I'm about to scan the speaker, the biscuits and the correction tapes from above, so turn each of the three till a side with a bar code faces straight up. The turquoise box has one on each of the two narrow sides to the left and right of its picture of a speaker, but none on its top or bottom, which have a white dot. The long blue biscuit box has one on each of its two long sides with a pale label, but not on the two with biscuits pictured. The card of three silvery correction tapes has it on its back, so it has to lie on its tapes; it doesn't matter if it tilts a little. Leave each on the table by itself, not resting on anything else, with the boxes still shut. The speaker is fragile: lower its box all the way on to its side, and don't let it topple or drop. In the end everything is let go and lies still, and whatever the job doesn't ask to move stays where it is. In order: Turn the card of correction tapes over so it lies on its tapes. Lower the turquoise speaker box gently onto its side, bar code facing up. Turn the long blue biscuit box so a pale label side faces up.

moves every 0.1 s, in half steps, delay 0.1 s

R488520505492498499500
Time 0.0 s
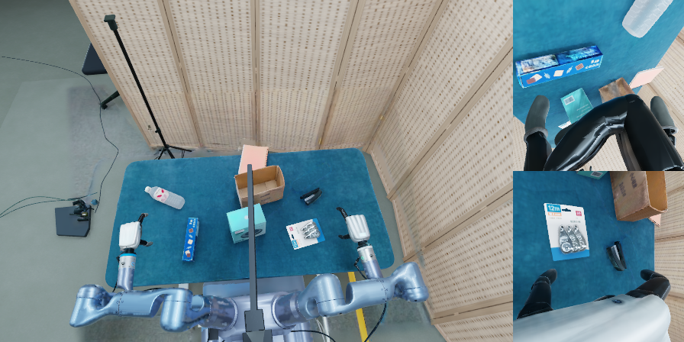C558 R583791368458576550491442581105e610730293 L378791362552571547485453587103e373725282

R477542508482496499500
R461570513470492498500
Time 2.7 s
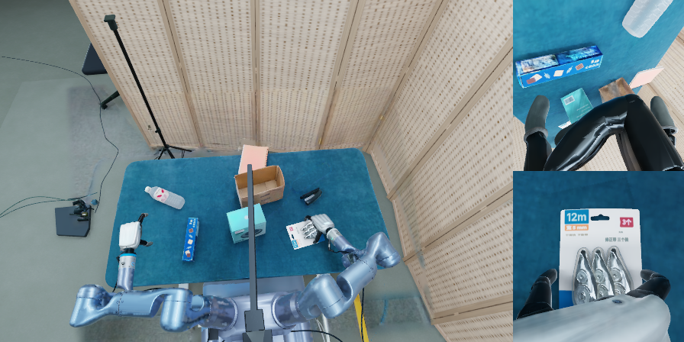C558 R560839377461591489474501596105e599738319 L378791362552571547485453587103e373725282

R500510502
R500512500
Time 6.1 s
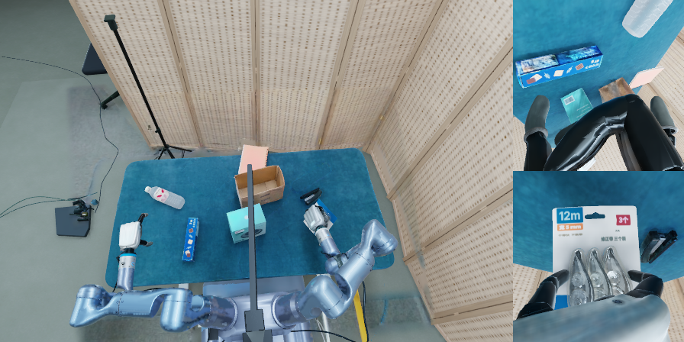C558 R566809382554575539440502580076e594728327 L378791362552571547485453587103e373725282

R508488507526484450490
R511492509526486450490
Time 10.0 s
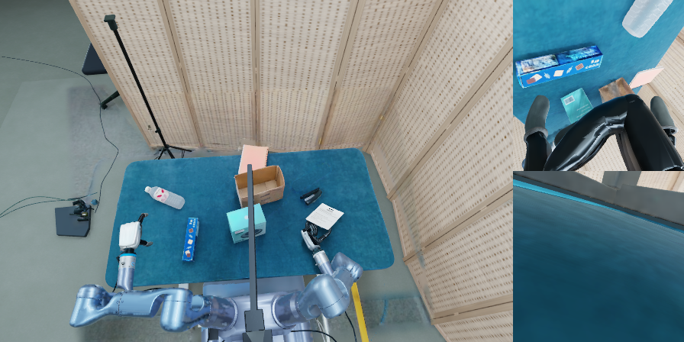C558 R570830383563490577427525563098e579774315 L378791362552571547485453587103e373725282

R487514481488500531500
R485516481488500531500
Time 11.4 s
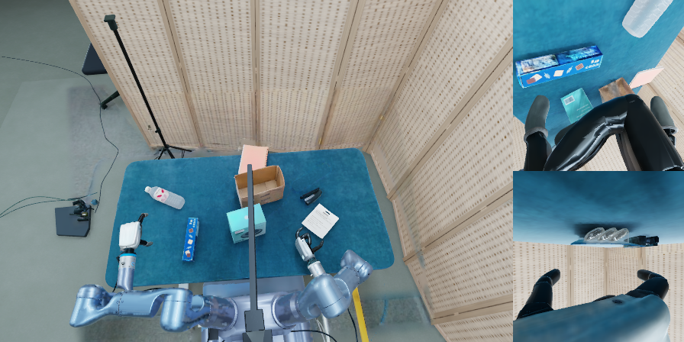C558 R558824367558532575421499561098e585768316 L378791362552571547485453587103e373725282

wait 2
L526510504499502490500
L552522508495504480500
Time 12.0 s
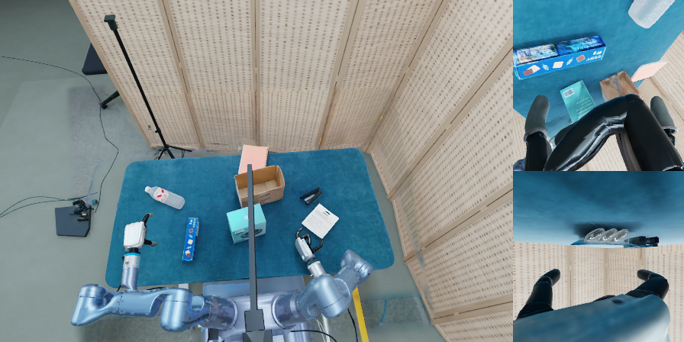C558 R558824367558532575421499561098e585768316 L385794363560567545482457588103e373727283

L625530519491506453500
L623526519491506451500
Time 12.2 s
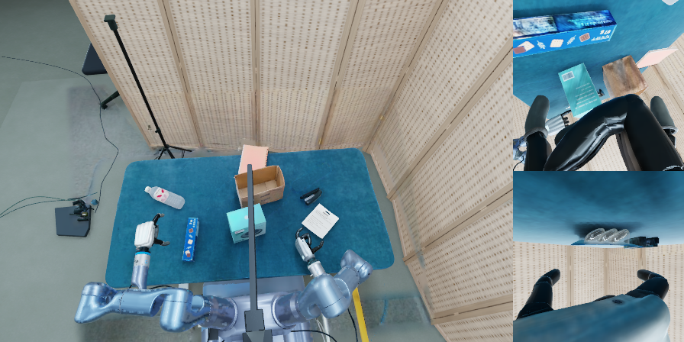C558 R558824367558532575421499561098e585768316 L397798365570558542477463590103e374731285

L623530519491506451500
L623532519491506451500
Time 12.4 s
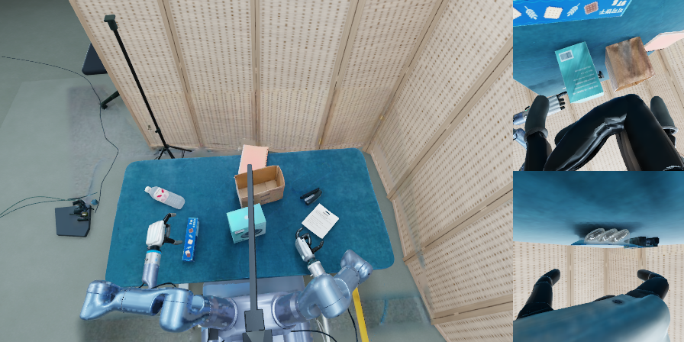C558 R558824367558532575421499561098e585768316 L409801366580546538473470592103e375736287

L621540516492504449500
L619548514492504449500
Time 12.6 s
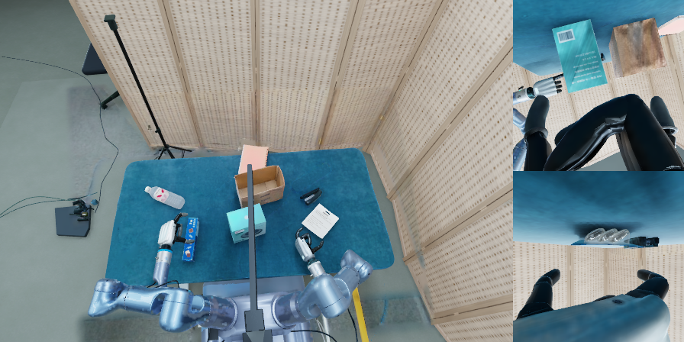C558 R558824367558532575421499561098e585768316 L421804368588533536470478593103e377744290

L611562514494506449500
L605570513493506451500
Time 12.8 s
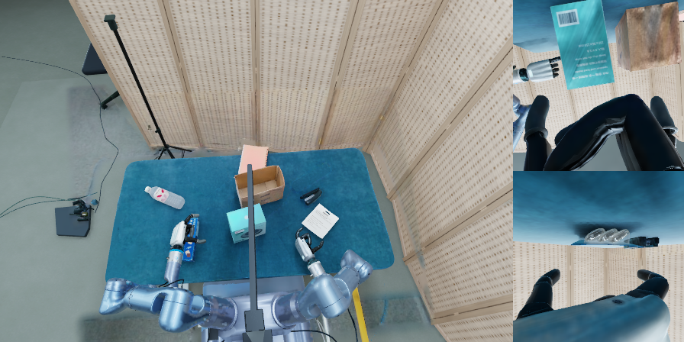C558 R558824367558532575421499561098e585768316 L433810370593517534468486594103e381753292

L588570510495504462500
L574562509496504470500
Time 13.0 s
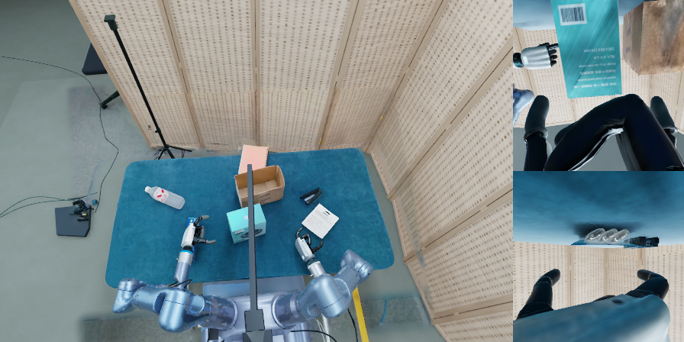C558 R558824367558532575421499561098e585768316 L443817371595502532468493595103e386763294

L548546505497504480500
L536534503499504486500
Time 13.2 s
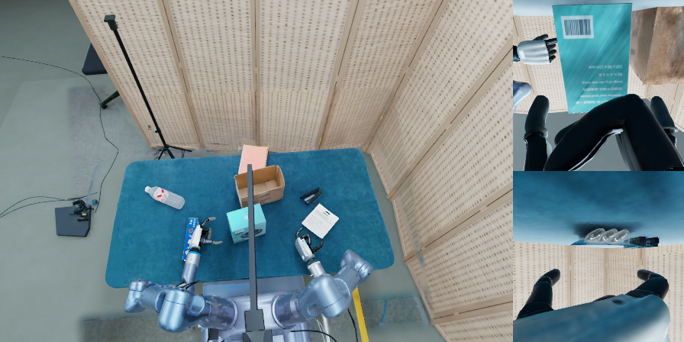C558 R558824367558532575421499561098e585768316 L449823372595493531468498595103e392769295

L516516501500502494500
L510506499
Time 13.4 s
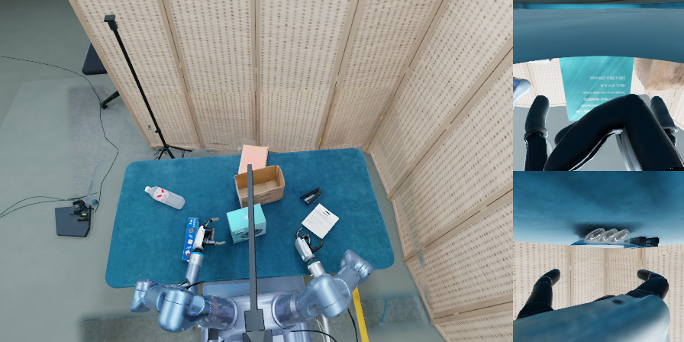C558 R558824367558532575421499561098e585768316 L451826372595489531469499595103e395772296

hold
hold
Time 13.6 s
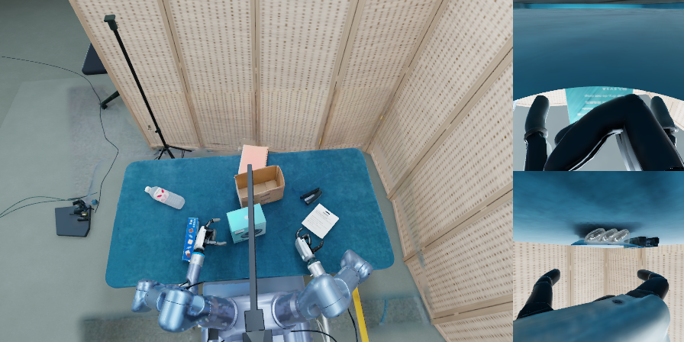C558 R558824367558532575421499561098e585768316 L452826372595488530470500595103e396773296

hold
L512500503
L522502506
L531500510
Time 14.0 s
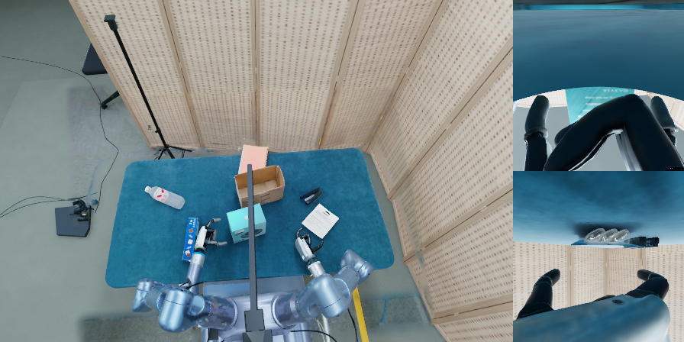C558 R558824367558532575421499561098e585768316 L453826372595489530470499595103e396773296

L535500512
L533498512498498498500
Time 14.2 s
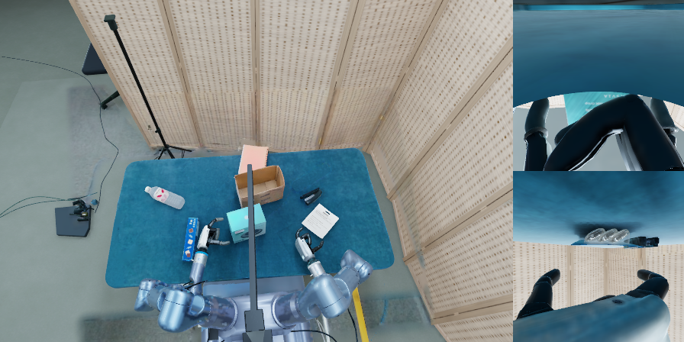C558 R558824367558532575421499561098e585768316 L456826373595489530470499595103e398774297

L529500510
L525500510
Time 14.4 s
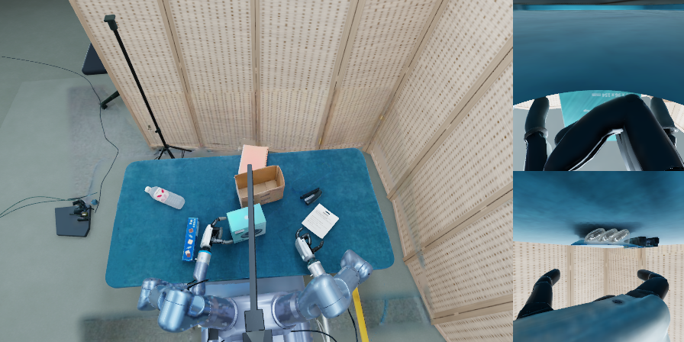C558 R558824367558532575421499561098e585768316 L460826374595489530469500595103e400775297

L523500510
L519500509
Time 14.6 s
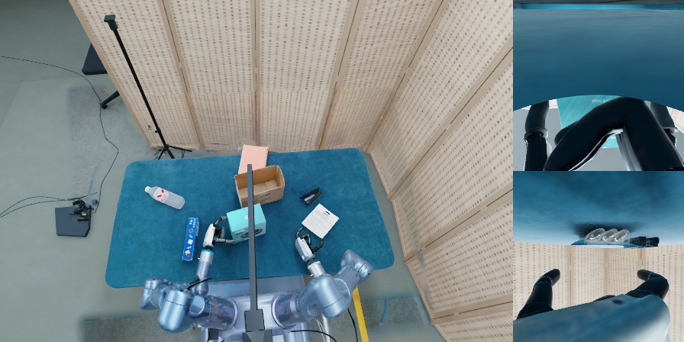C558 R558824367558532575421499561098e585768316 L462826375595489530469500595103e401776298

L518500507
L516500505
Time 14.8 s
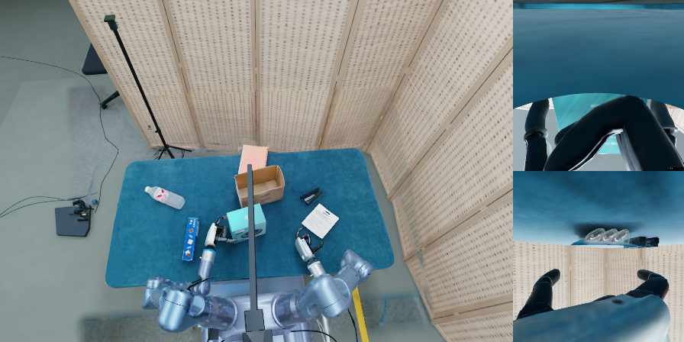C558 R558824367558532575421499561098e585768316 L464826376595489531469500595103e402777299

L512500505
L506500504500500500460
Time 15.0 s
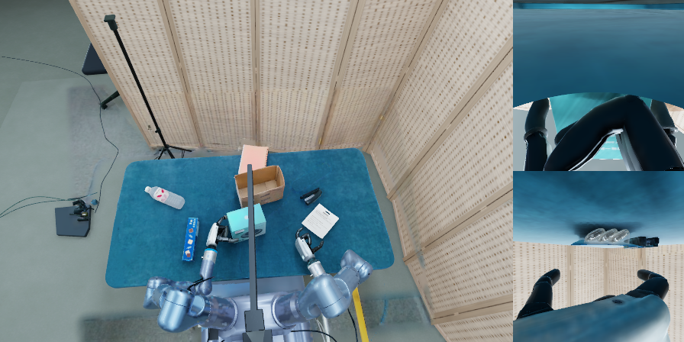C558 R558824367558532575421499561098e585768316 L466826376595488531469500595103e403777299

L502500502500500500460
L500500502500500500470
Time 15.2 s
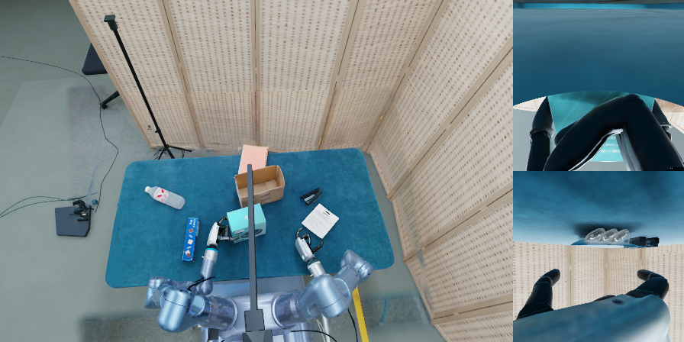C558 R558824367558532575421499561098e585768316 L467826376595488530469500595086e404778299

L498500502500500500471
L498500502500500500471
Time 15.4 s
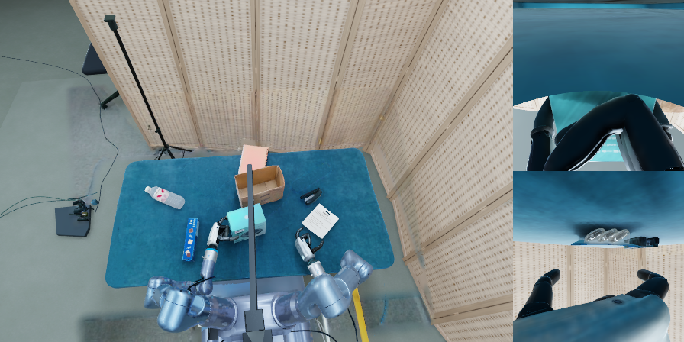C558 R558824367558532575421499561098e585768316 L467826376595488530470500595086e404778299

L498500502500500500471
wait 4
L502494502498500506490
L504486502497500510490
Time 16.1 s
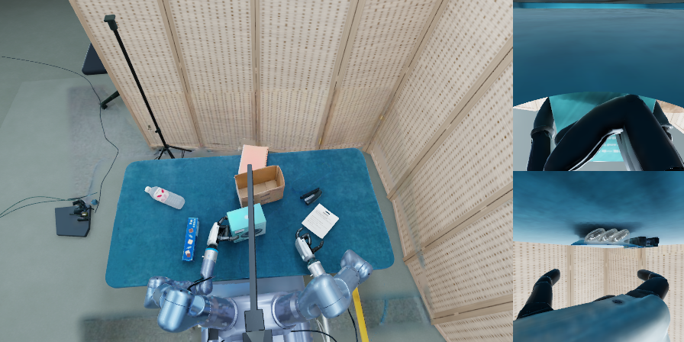C558 R558824367558532575421499561098e585768316 L467826377595489530470500595086e403777299

L508470507495500518490
L509458511492502526490
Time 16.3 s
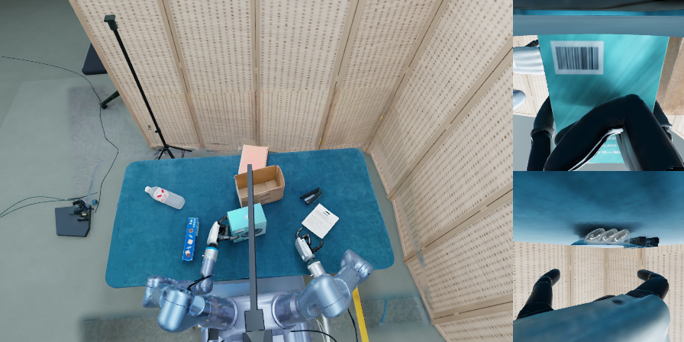C558 R558824367558532575421499561098e585768316 L467825377595496530470500595086e402776300

L505446516490506531490
L501442518490508535490
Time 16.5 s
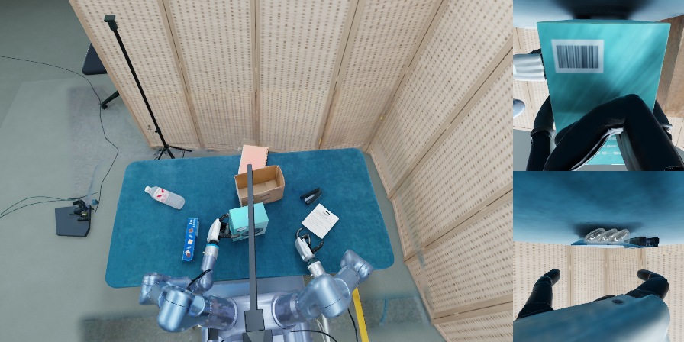C558 R558824367558532575421499561098e585768316 L468821378596508528472500596086e399772303

L497442520492510535490
L494444522492512535490
